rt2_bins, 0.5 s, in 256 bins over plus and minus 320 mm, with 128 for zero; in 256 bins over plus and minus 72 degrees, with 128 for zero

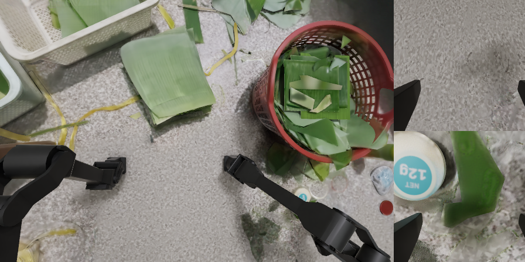R -225 -536 59, 4 -7 -100, -94 -33 -1, 86. L -346 237 297, -77 1 -64, 2 100 0, 86. Camera 125 -5 673, 2 -12 -99, 0 -99 12

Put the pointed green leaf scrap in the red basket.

0 126 130 125 129 127 126 0 128 128 128 128 128 128 0
